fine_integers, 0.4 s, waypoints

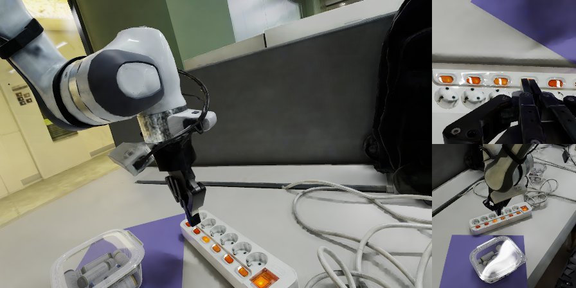R 506 -22 100, -1 -1 -100, 46 89 -2, 0. Camera 178 -322 352, 82 52 -25, 47 -85 -22
50603,-2241,10046,-7401,-30415,228,48

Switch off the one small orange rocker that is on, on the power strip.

51589,-1485,8825,-7502,-30412,100,34
